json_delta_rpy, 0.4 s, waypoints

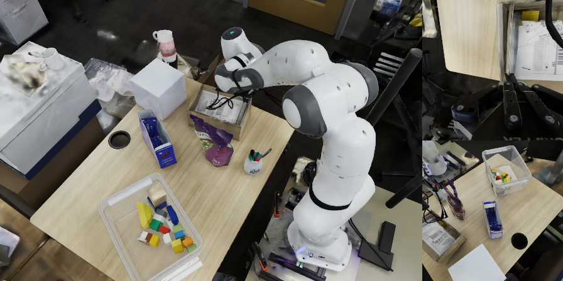R 411 -368 142, -17 -10 -98, 98 3 -18, 4. Camera 144 478 1163, 25 -49 -83, -89 -45 0

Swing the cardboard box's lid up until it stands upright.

{"arm": {"position": {"x": 0.4, "y": 0.3, "z": 0.1}, "rotation": {"roll": 0.0, "pitch": -0.1, "yaw": -0.1}, "grip": 0.21}}
